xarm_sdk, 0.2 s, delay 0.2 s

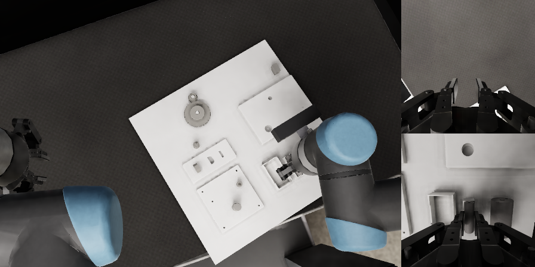R 343 -186 41, 0 0 -100, 22 -97 0, 14. L 469 280 224, 0 0 -100, 93 -37 0, 28. Camera 317 44 833, 19 -7 -98, -32 -95 0
right.set_servo_cartesian([343.0, -186.4, 41.3, 180.0, 0.3, 12.9])
right.set_gripper_position(137)
left.set_servo_cartesian([469.5, 280.2, 224.4, -179.9, 0.2, 68.0])
left.set_gripper_position(279)

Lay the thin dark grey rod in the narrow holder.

right.set_servo_cartesian([342.8, -186.4, 41.1, 180.0, 0.2, 12.9])
right.set_gripper_position(287)
left.set_gripper_position(277)
